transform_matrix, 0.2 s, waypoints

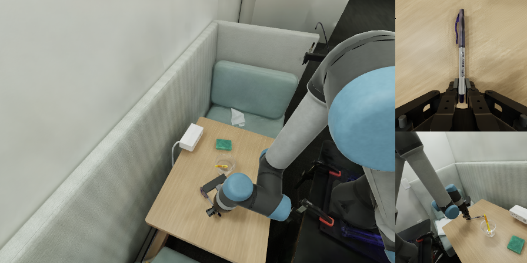R 399 211 37, 12 -6 -99, -42 -91 0, 9. Camera 362 502 817, 31 -58 -75, -85 -53 6
matrix: 0.900 -0.419 0.122 0.399 -0.415 -0.908 -0.059 0.211 0.135 0.002 -0.991 0.037; gripper: 0.009

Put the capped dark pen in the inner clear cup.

matrix: 0.899 -0.427 0.099 0.398 -0.425 -0.904 -0.045 0.216 0.108 -0.002 -0.994 0.063; gripper: 0.000
